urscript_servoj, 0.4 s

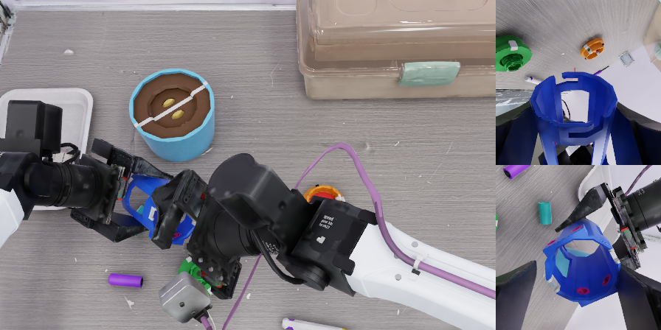R joints 59 96 74 -15 -20 -90, 229 130 198, 8 82 -57, 32 52 79, 86. L joints -1 80 57 -48 34 -71, 274 177 151, 25 -57 -78, 83 -29 48, 70. Camera 0 8 856, 42 4 -90, 2 -100 -4
servoj([1.0339, 1.6752, 1.2907, -0.2695, -0.3548, -1.5670]) # right
rq_move(12) # right
servoj([-0.0193, 1.4031, 0.9983, -0.8368, 0.5947, -1.2377]) # left
rq_move(57) # left

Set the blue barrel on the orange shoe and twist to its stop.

servoj([1.0450, 1.6966, 1.3148, -0.2543, -0.3392, -1.5488]) # right
rq_move(9) # right
servoj([-0.0193, 1.4031, 0.9984, -0.8368, 0.5994, -1.2377]) # left
rq_move(91) # left
